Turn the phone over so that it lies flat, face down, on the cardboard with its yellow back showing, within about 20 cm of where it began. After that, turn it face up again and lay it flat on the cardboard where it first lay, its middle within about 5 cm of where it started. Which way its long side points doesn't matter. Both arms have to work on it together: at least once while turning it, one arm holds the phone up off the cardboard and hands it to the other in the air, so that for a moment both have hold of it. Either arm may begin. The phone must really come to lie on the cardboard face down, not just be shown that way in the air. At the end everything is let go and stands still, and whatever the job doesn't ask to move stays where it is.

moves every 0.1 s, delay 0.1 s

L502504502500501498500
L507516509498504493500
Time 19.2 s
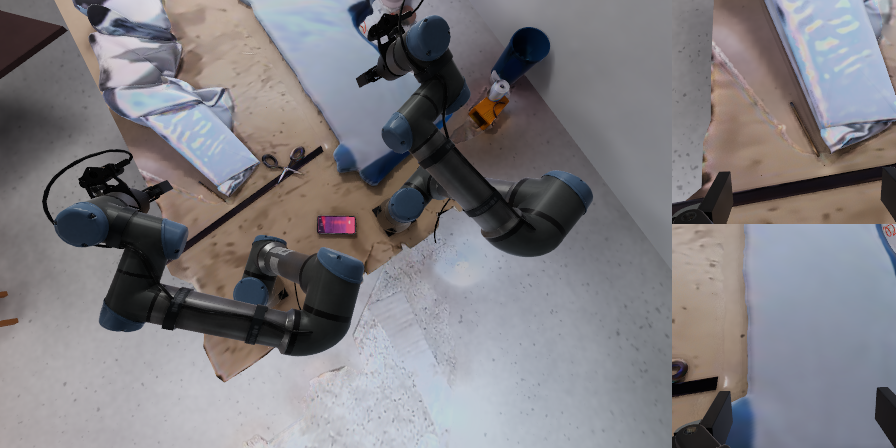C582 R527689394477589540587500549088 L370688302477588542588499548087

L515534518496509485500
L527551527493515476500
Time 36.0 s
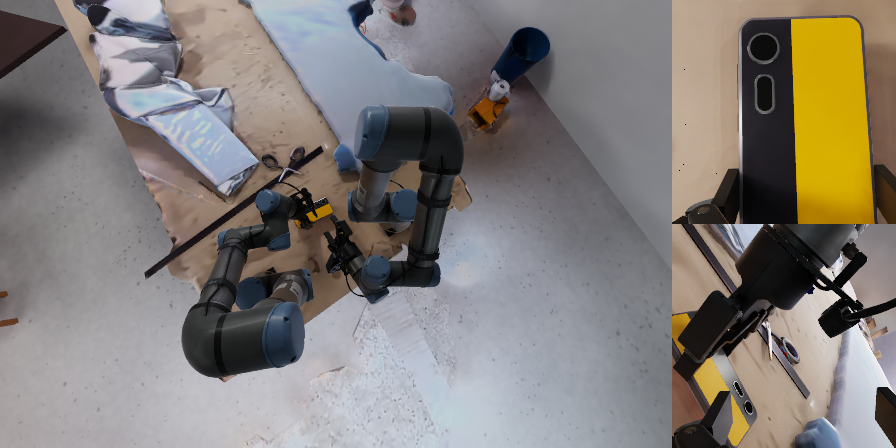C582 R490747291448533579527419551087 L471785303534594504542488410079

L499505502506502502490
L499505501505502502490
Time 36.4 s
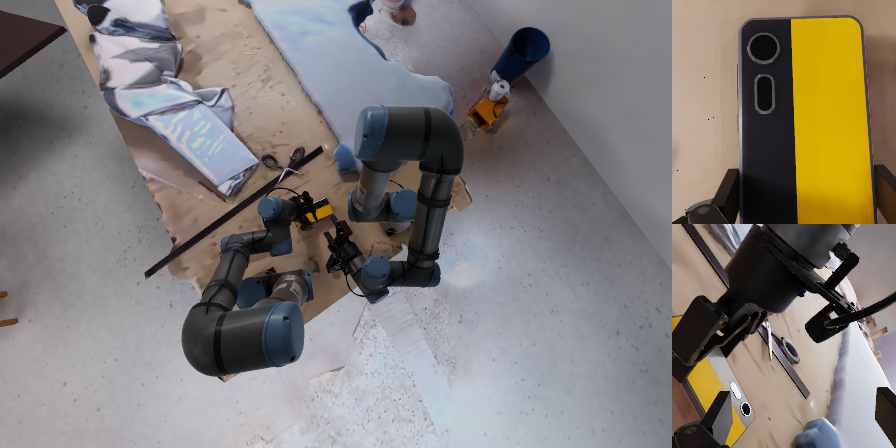C582 R490747291448533579527419551087 L471787303532594510540496408078

L500503501504501501490
L499502501
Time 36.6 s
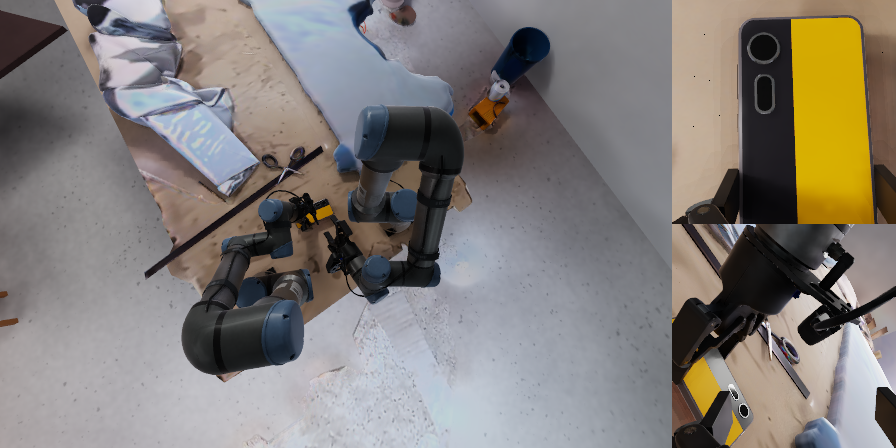C582 R490747291448533579527419551087 L471787303531594512539499408078

L499503501
L499503500
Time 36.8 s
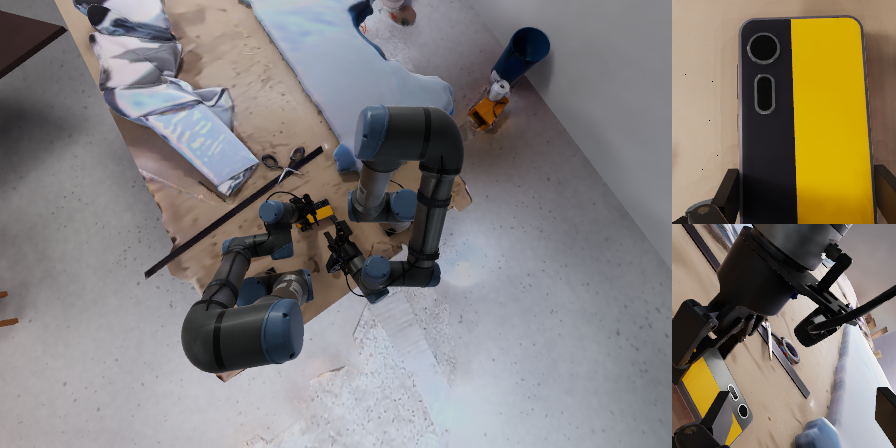C582 R490747291448533579527419551087 L471788304531594513539500408078

L500503500
L500502500
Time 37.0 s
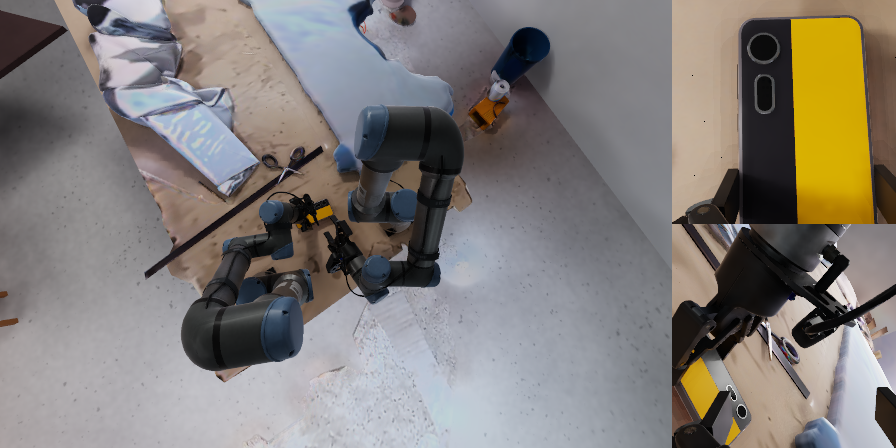C582 R490747291448533579527419551087 L471788304531594513539500408078

L500502501
L499502501
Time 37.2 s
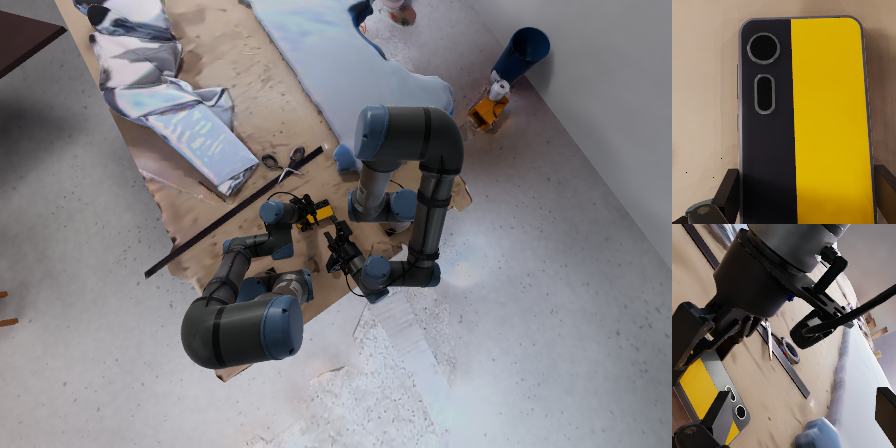C582 R490747291448533579527419551087 L471789303531594513539500408078

L499503501
L499503500
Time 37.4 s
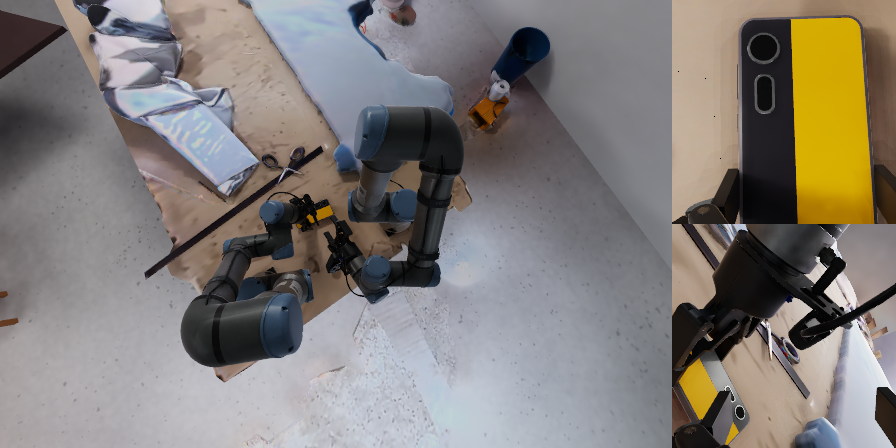C582 R490747291448533579527419551087 L471789304531594513539500408078

L500503500
L500502501
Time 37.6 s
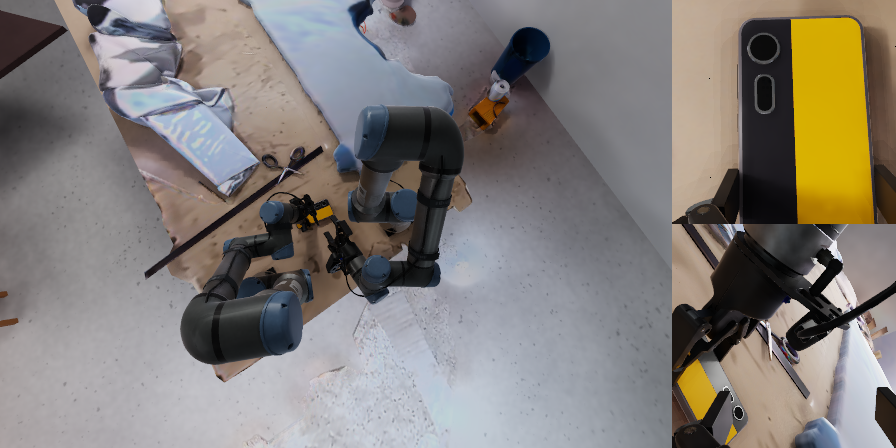C582 R490747291448533579527419551087 L471790303531594513539500408078

L500502501
hold
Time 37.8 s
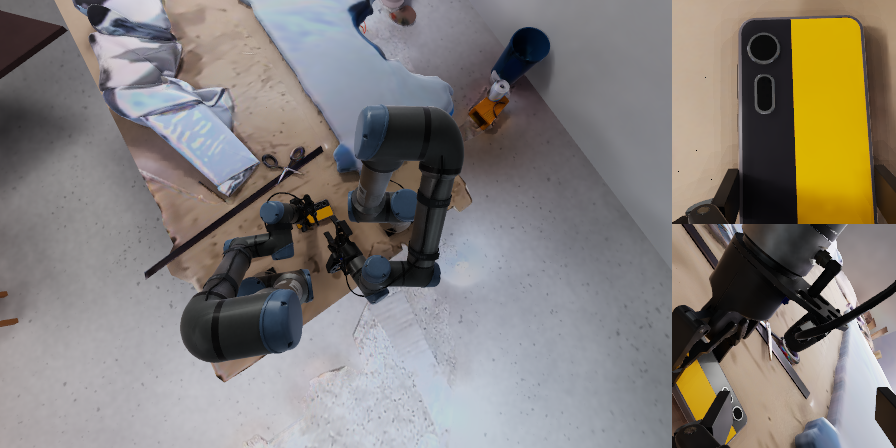C582 R490747291448533579527419551087 L471790303531594513539500408078

hold
hold
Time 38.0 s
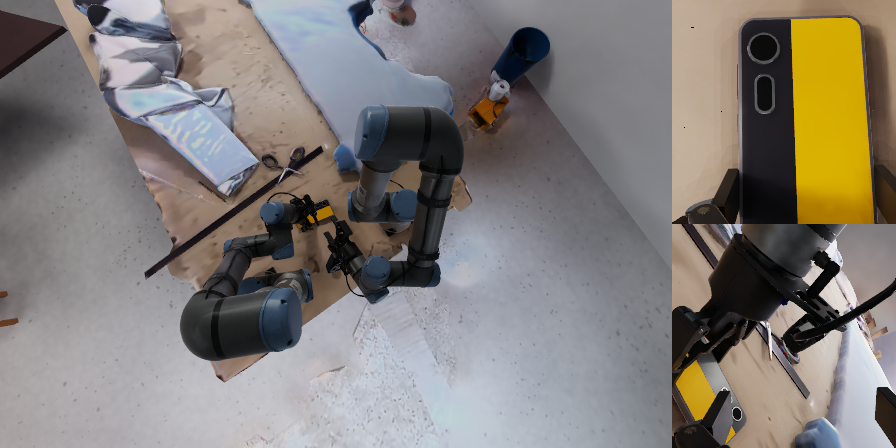C582 R490747291448533579527419551087 L471790304531594513539500408078

hold
L499499500500500500514
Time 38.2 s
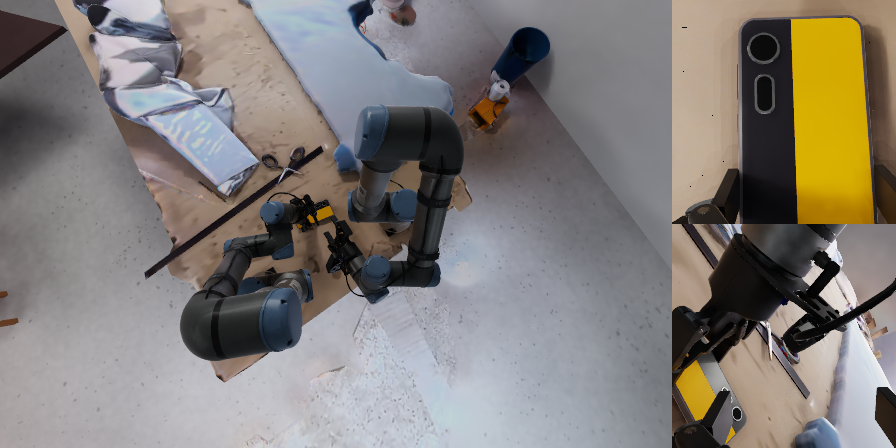C582 R490747291448533579527419551087 L471790304531594513539500408078

L499499500500500500509
L500494500500500500509
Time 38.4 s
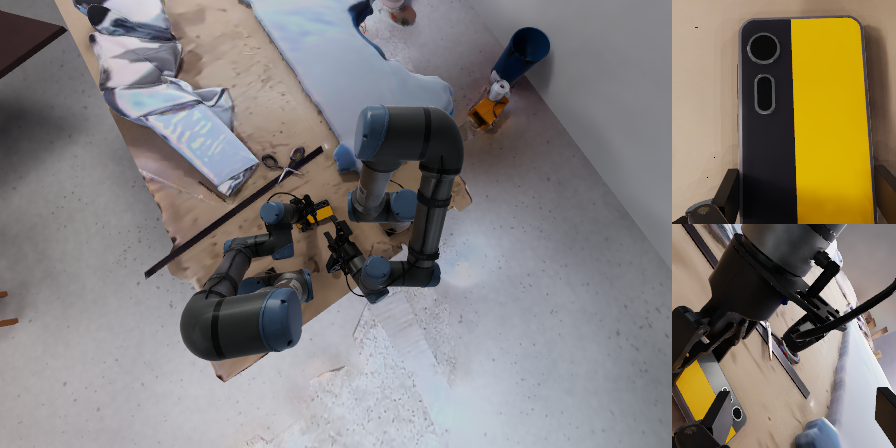C582 R490747291448533579527419551087 L471790304531594513539500408080

L500488501500500500506
L500484501
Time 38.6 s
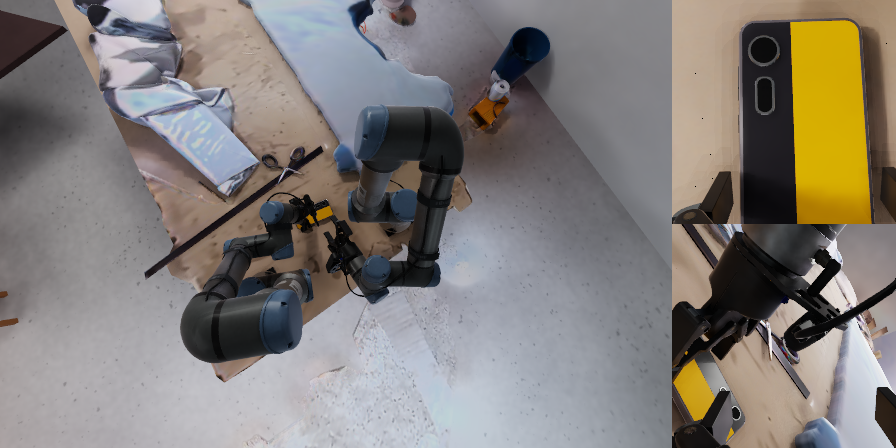C582 R490747291448533579527419551087 L471790303531594513539500408087

L500484501
L500484501
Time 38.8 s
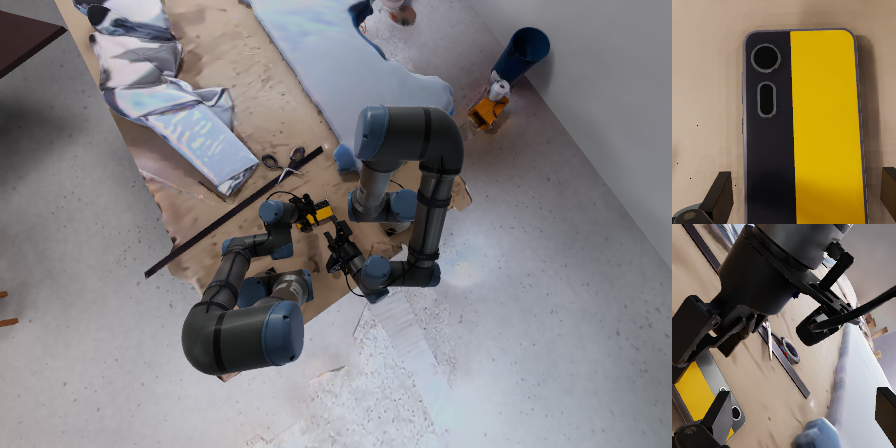C582 R490747291448533579527419551087 L471787303531594513539500408087

L500484501
L499484500
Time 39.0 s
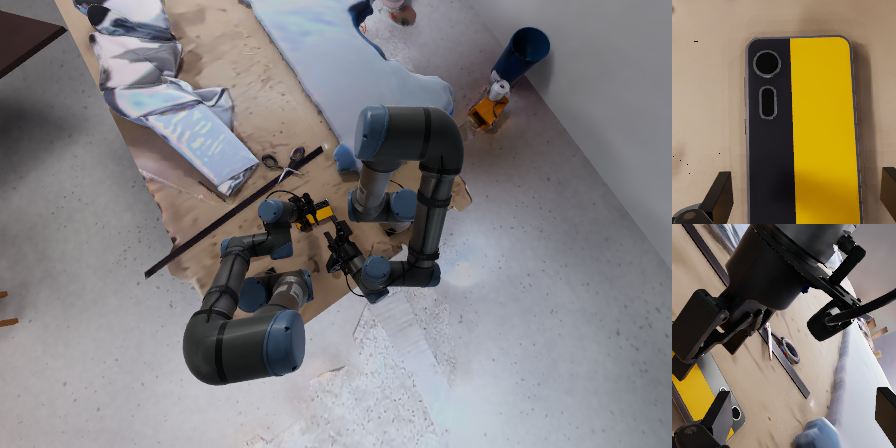C582 R490747291448533579527419551087 L471785304531594513539500408087

L499484500
L499489501
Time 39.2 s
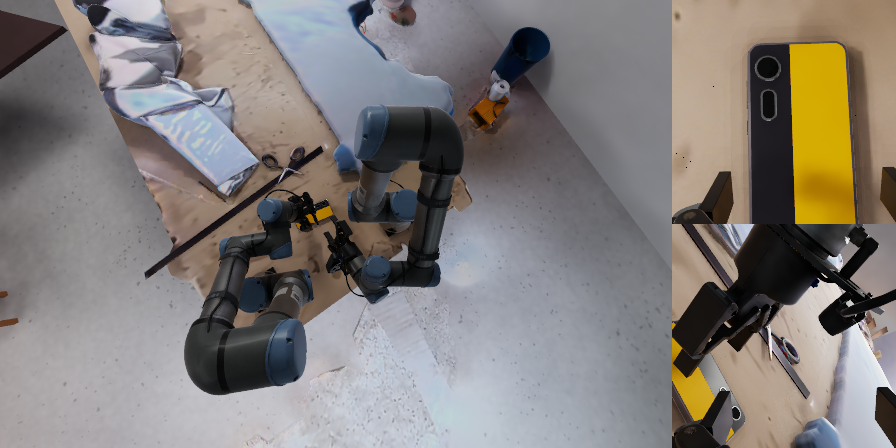C582 R490747291448533579527419551087 L471781303531594513539500408087

L500495501
hold
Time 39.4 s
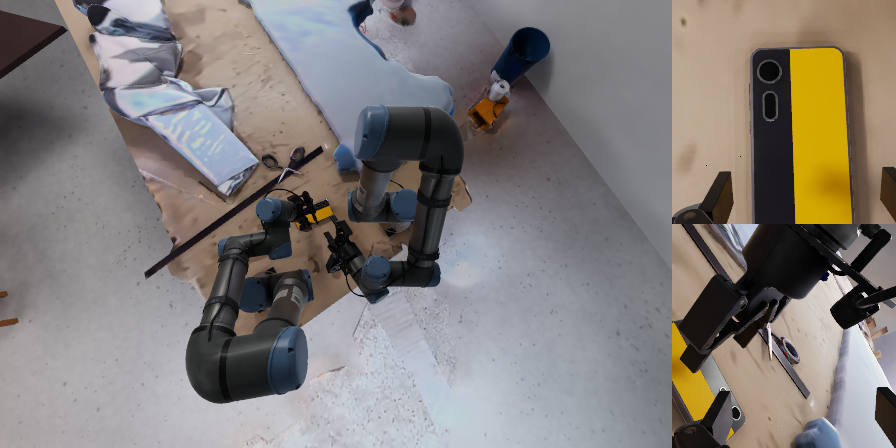C582 R490747291448533579527419551087 L471779303531594513539500408087

hold
L499505500
L499510500
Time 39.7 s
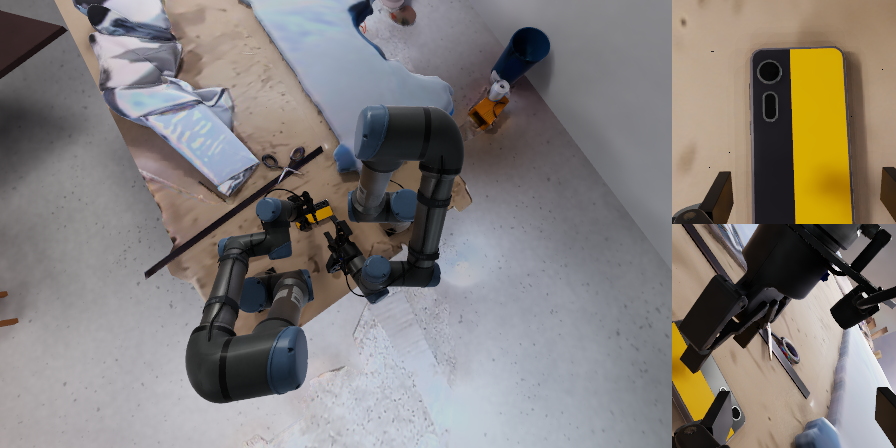C582 R490747291448533579527419551087 L471779304531594513539500408087

L499514499
L499514499
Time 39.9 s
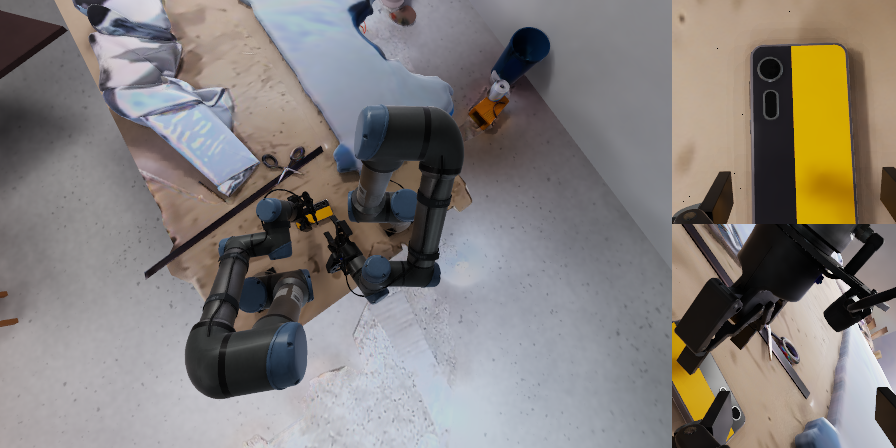C582 R490747291448533579527419551087 L471781304531594513539500408087

L499514499
L500514499
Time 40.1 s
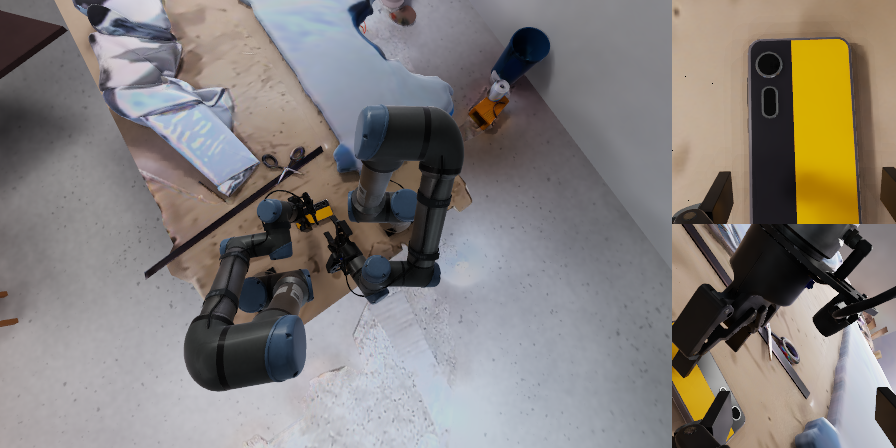C582 R490747291448533579527419551087 L471783304531594513539500408087

L500514499
L500513499
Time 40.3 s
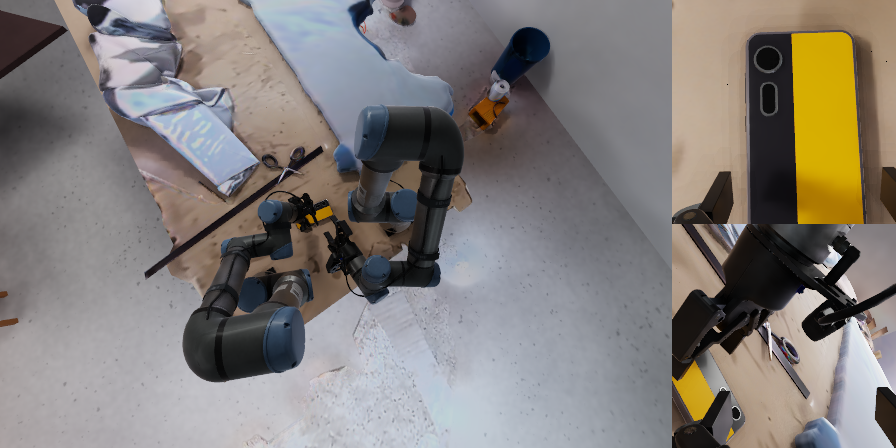C582 R490747291448533579527419551087 L471786304531594513539500408087

L500511499
L500508500
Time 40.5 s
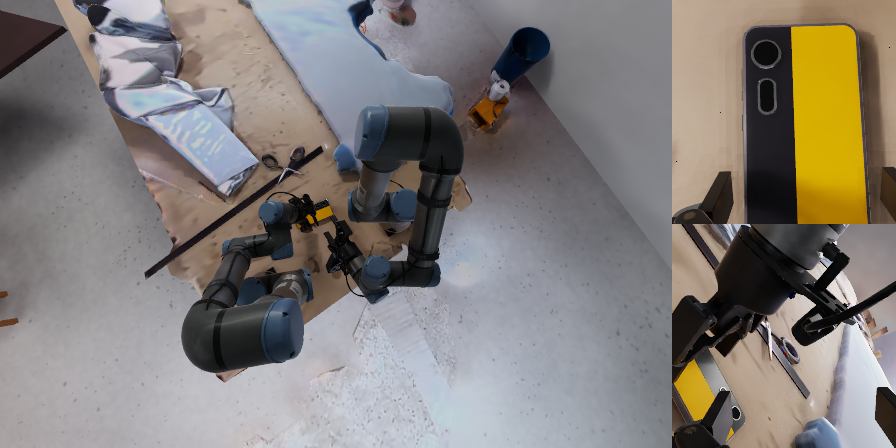C582 R490747291448533579527419551087 L471788303531594513539500408087

L500505500
L500504500
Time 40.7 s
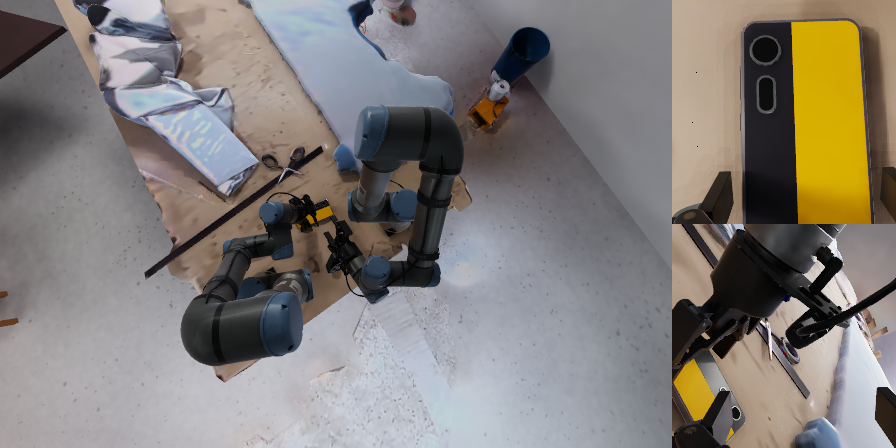C582 R490747291448533579527419551087 L471790303531594513539500408087

L500502499
hold
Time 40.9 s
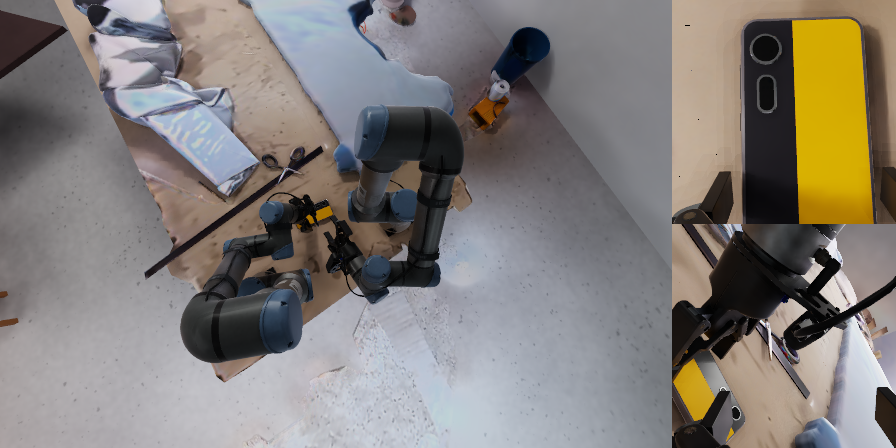C582 R490747291448533579527419551087 L471790304531594513539500408087

L500500499500500500460
L500500500500500500460
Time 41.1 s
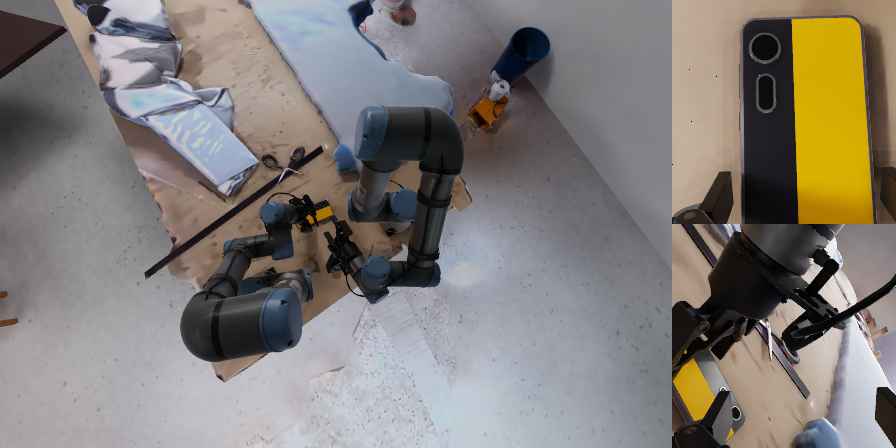C582 R490747291448533579527419551087 L471790303531594513539500408087

L500499500500500500460
L500498500500500500460
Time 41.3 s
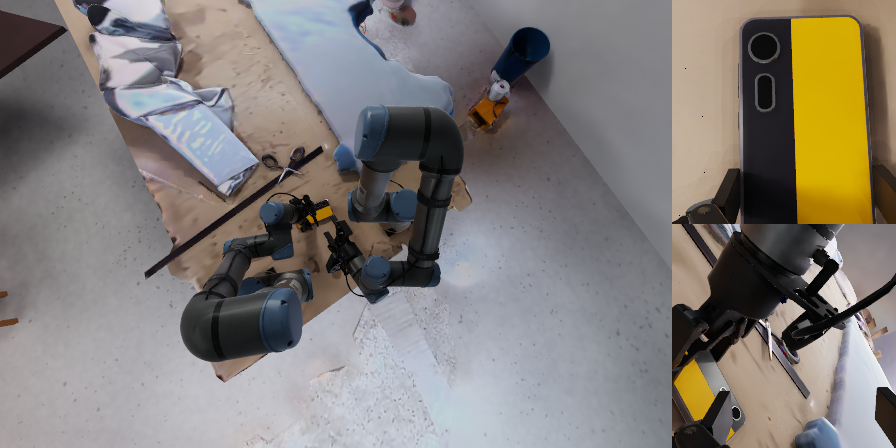C582 R490747291448533579527419551087 L471790303531594513539500408078

L500493500499500500460
L500488501499499499460
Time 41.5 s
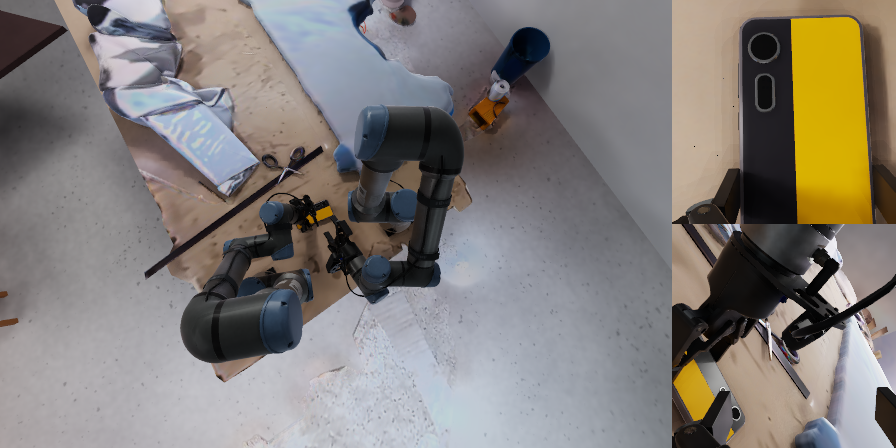C582 R490747291448533579527419551087 L471790303531594513539500408078

L500484501493497498490
L501484500488495496490
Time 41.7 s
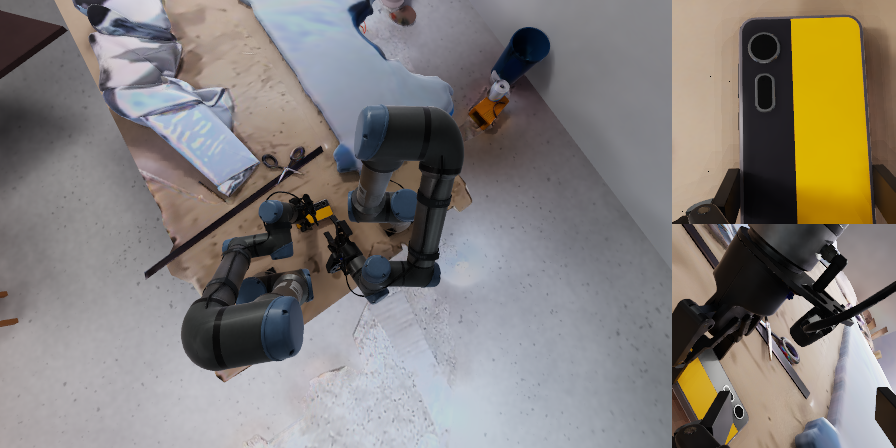C582 R490747291448533579527419551087 L471788303531594511539498408078

L501483500483494495490
L501483499482494495490
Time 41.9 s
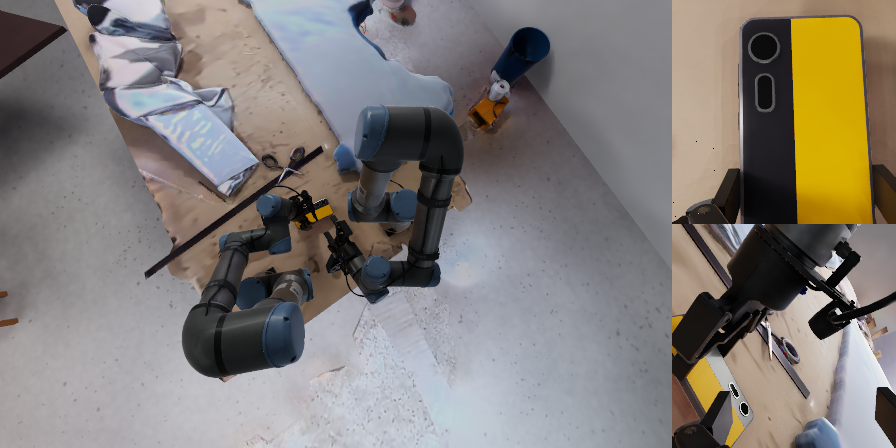C582 R490747291448533579527419551087 L471785303533594504542489410078

L500483499481494495490
L500484499480493495490
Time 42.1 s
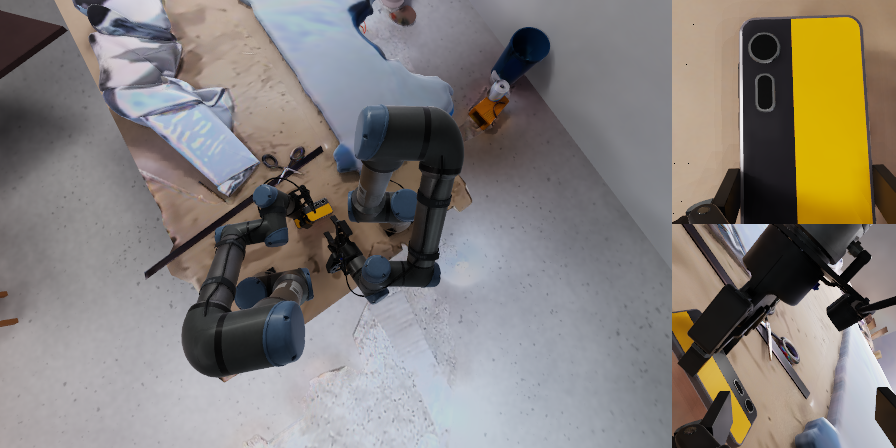C582 R490747291448533579527419551087 L471783302536593497544480413078

L501485499480493494490
L501485499480493494490
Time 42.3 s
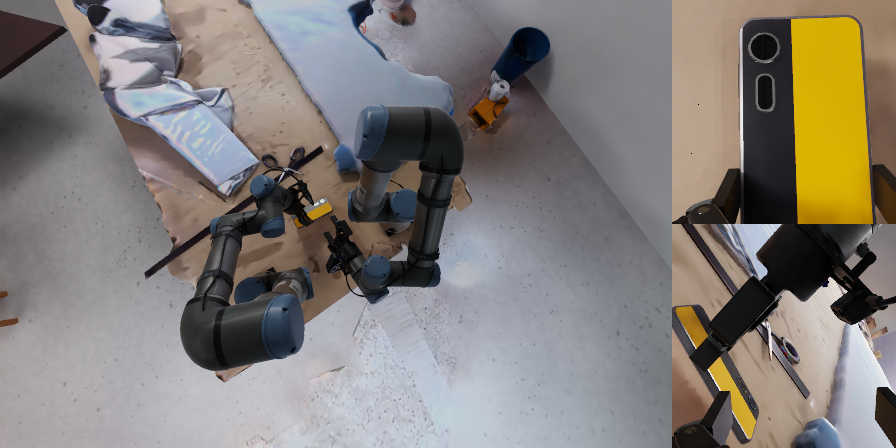C582 R490747291448533579527419551087 L471779302540590484548465419078

L501485499481493494490
L501485499481493495490
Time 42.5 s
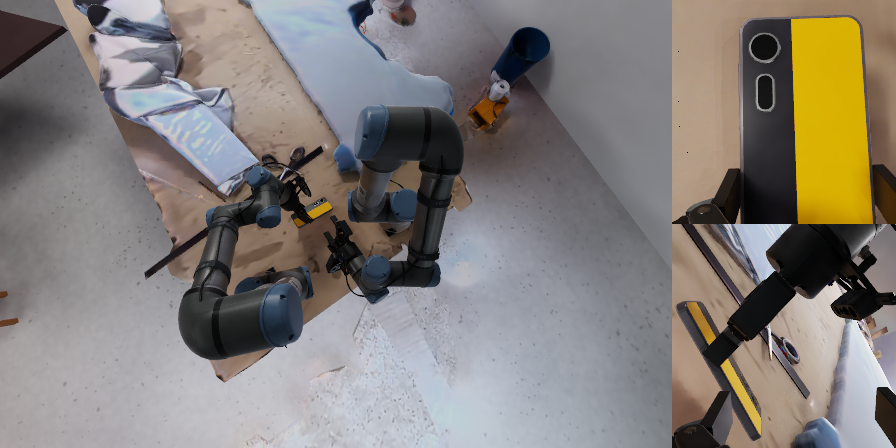C582 R490747291448533579527419551087 L471777302543587477549456425078

L501486499480493495490
L501486498480493494490
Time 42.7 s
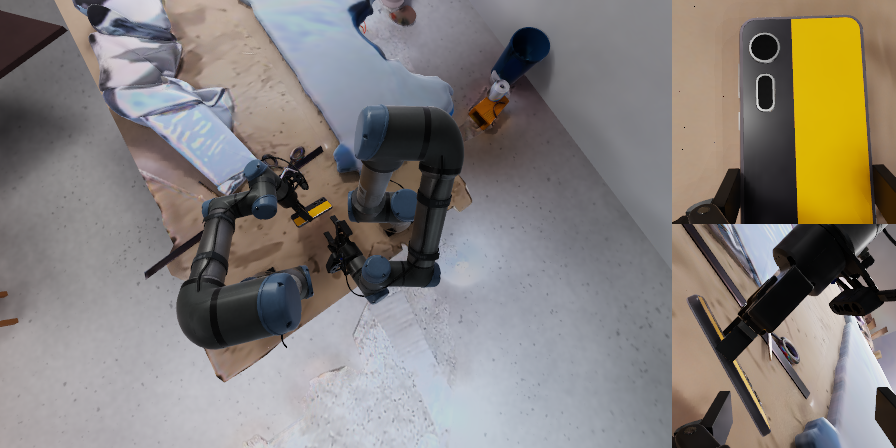C582 R490747291448533579527419551087 L472774301548581467551443435078

L501486498480493494490
L501485498481493494490
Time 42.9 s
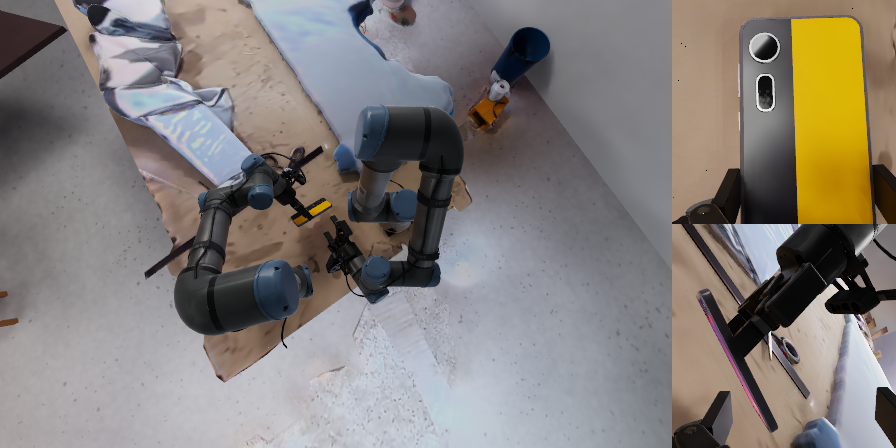C582 R490747291448533579527419551087 L472771301553574459551433445078

L501485499480493495490
L501485499480493495490
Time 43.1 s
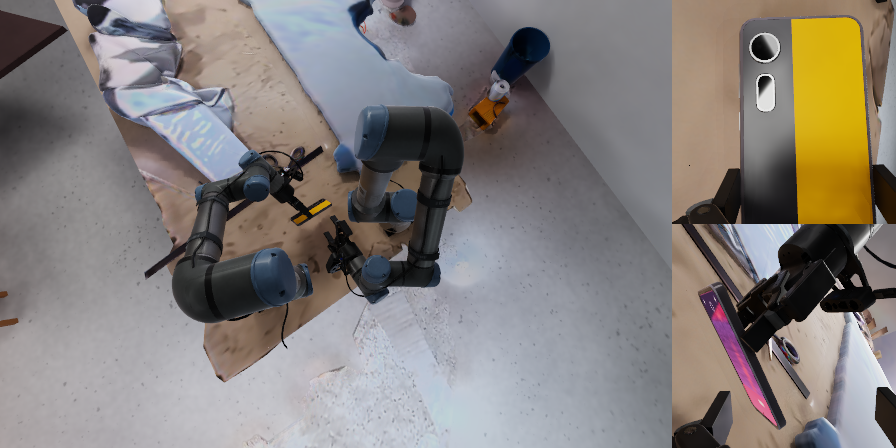C582 R490747291448533579527419551087 L472769300557567452550426456078

L502485499480493495490
L501485499480493494490
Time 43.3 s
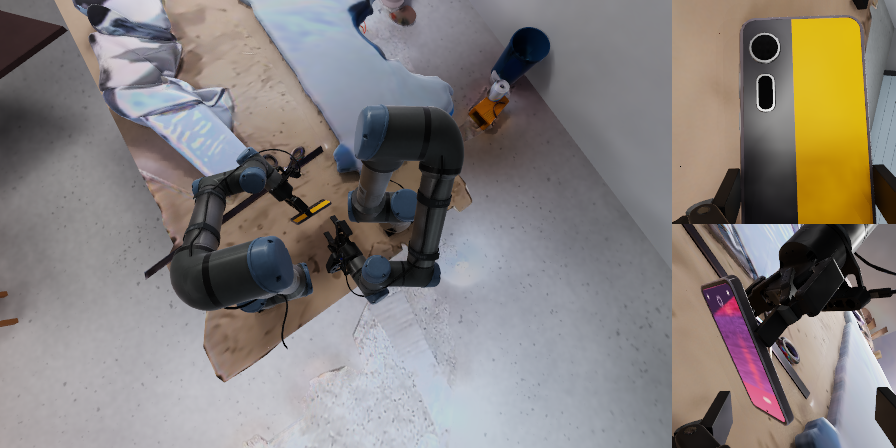C582 R490747291448533579527419551087 L472766300561558447550419468078

L501485499480493494490
L501485500480493494490
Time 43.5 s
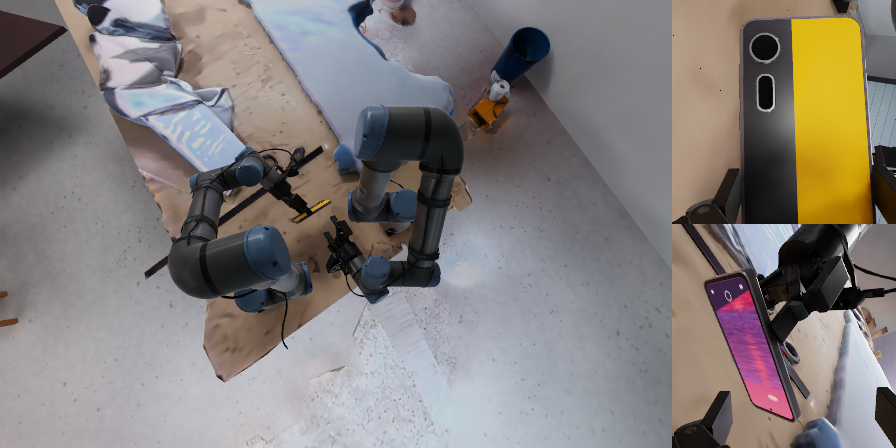C582 R490747291448533579527419551087 L472764299565552444548415478078

L501484499480493495490
L501484499480493495490
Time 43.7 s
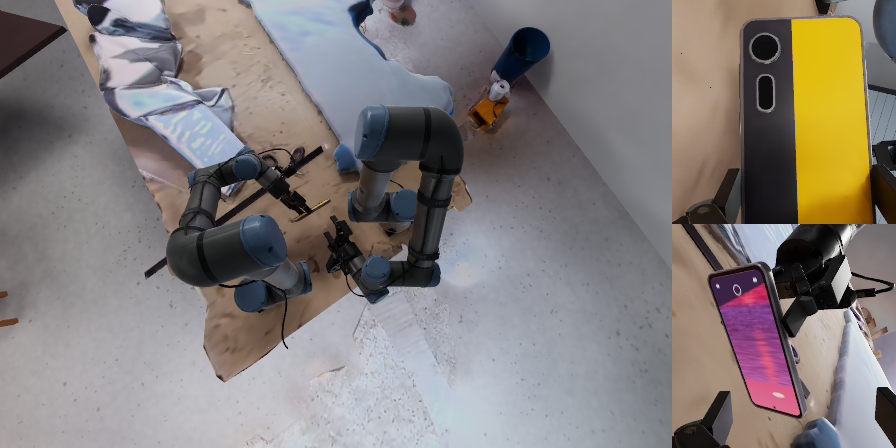C582 R490747291448533579527419551087 L473760299570539440545411494078

L501484499480493495490
L501484499481493494490
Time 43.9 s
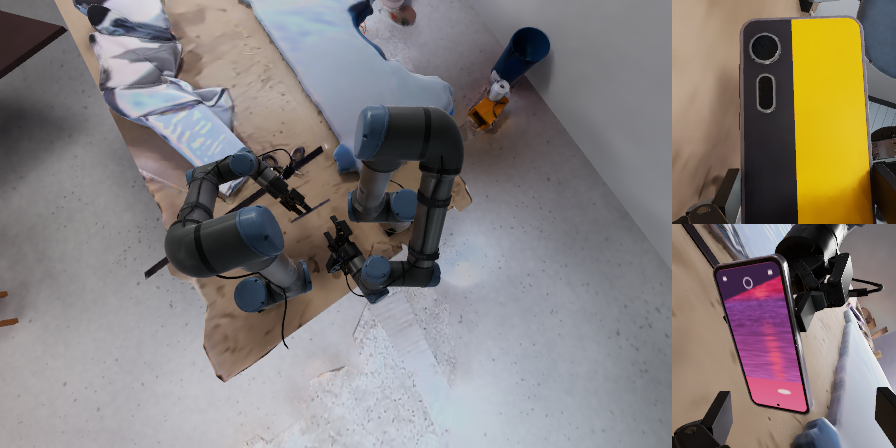C582 R490747291448533579527419551087 L473757299574529439542410508078

L501483500481493495490
L501483499482493495490
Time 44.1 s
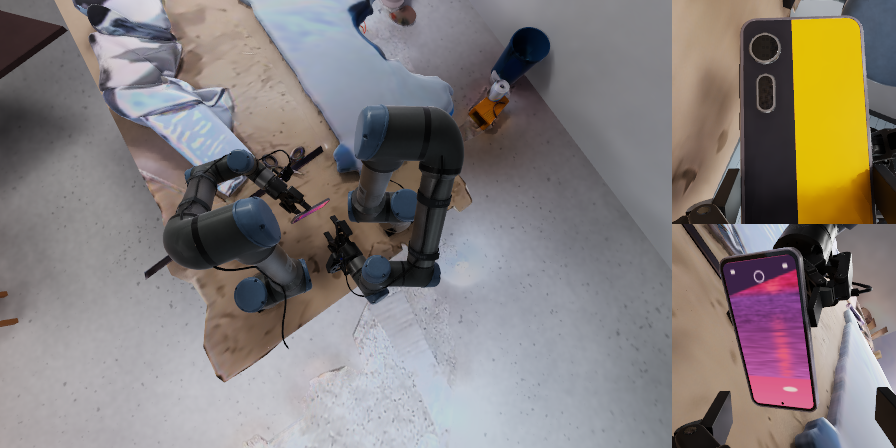C582 R490747291448533579527419551087 L473754298577519439538410520078

L501484500483494496490
L500484499484494495490
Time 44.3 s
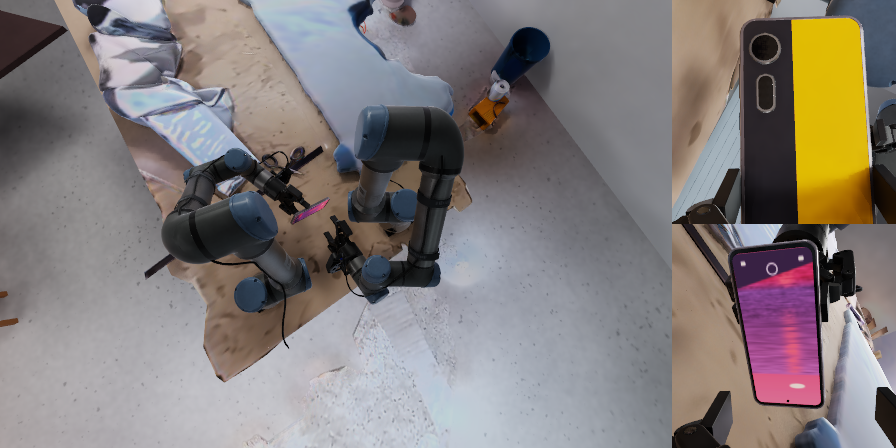C582 R490747291448533579527419551087 L473751298580510441535412532078

L500484500484495496490
L500484500485495496490
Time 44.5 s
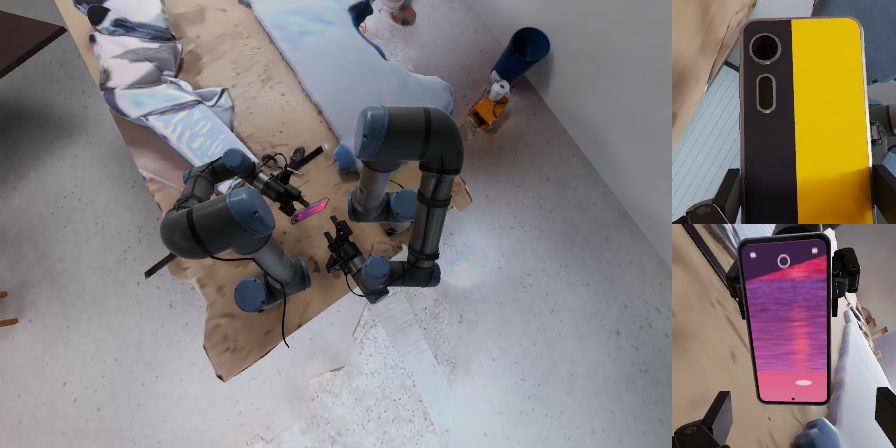C582 R490747291448533579527419551087 L473748298582502443531414542078

L501490500491497498490
L500496500496499499490
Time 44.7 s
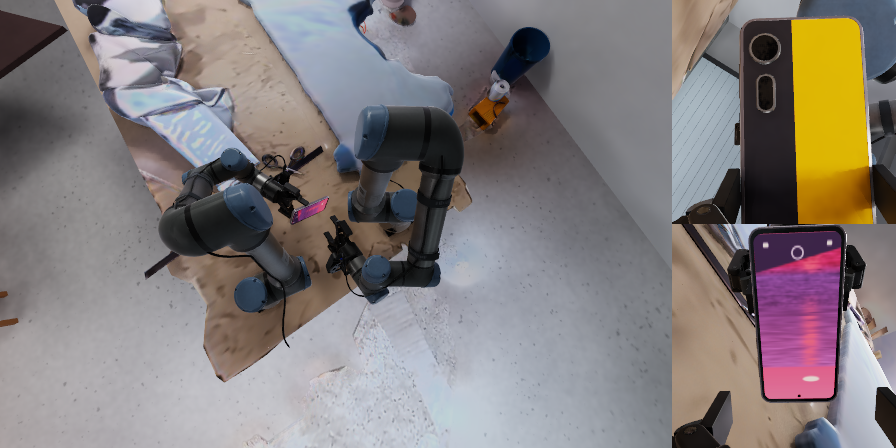C582 R490747291448533579527419551087 L473746298583496445528417549078

hold
hold
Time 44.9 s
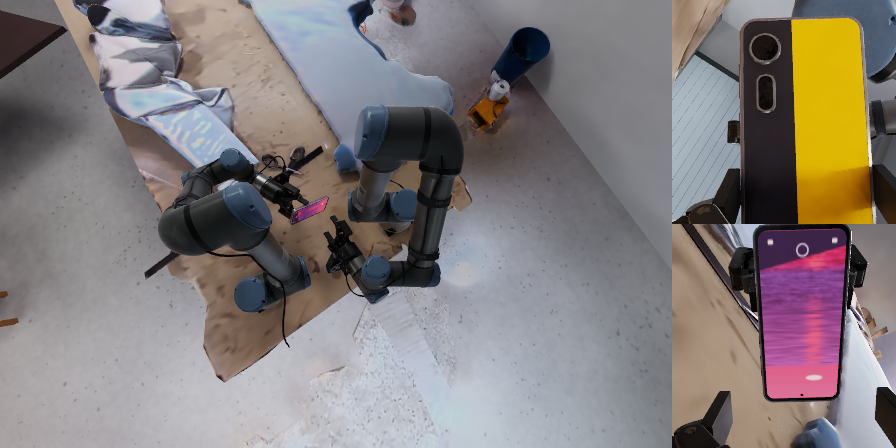C582 R490747291448533579527419551087 L473745298584494446527419552078

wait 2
R496501504
R492501508
R488502512
R489502512
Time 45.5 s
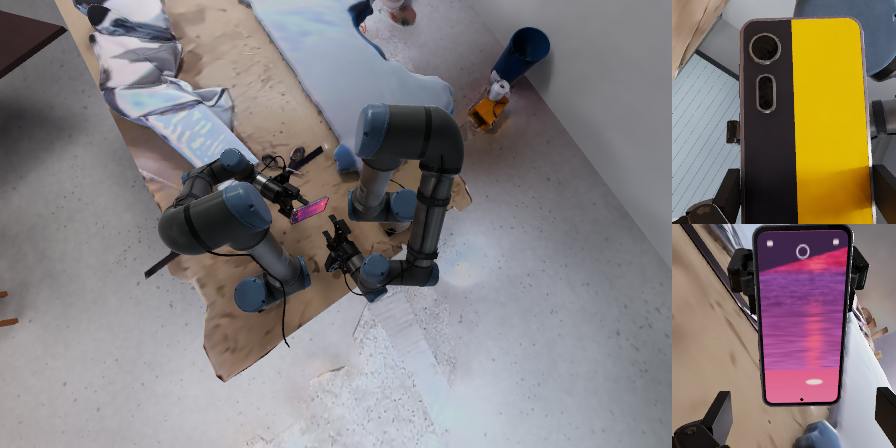C582 R489748292448533579527419552087 L473745298584494446527419552078

R489502512
R489502512
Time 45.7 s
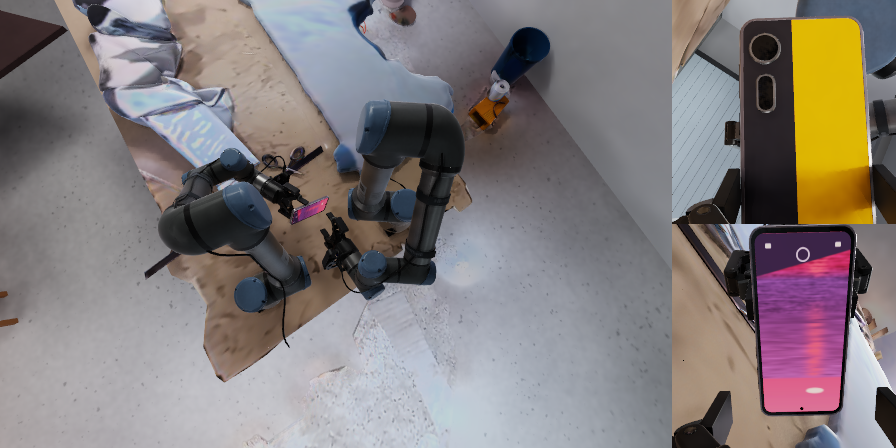C582 R487748294448533579527419552087 L473745298584494446527419552078

R489502513
R489502513
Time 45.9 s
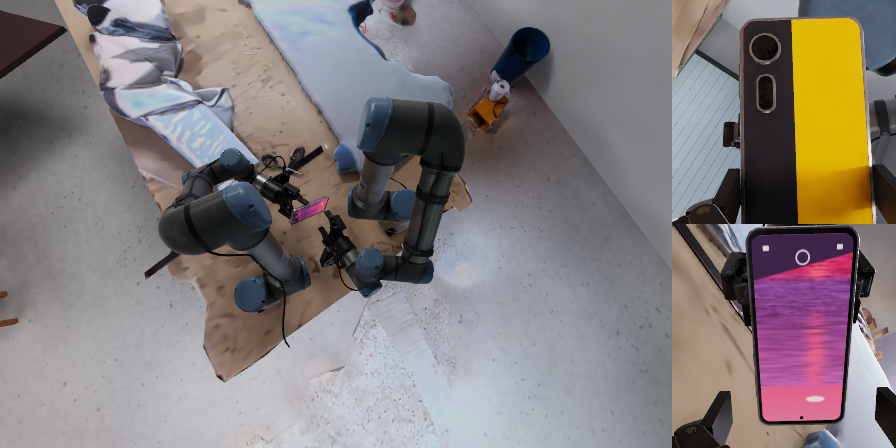C582 R485748296448533579527419552087 L473745298584494446527419552078

R490502513
R489503512
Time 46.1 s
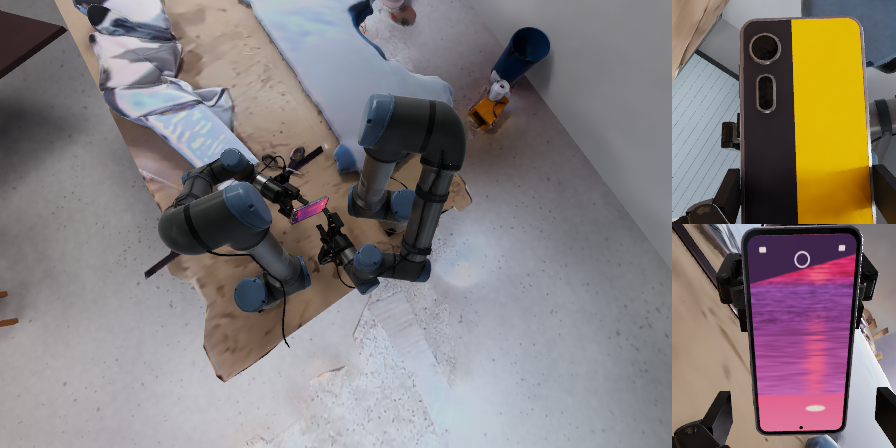C582 R483749298448533579527419552087 L473745298584494446527419552078

R490503512
R489503512
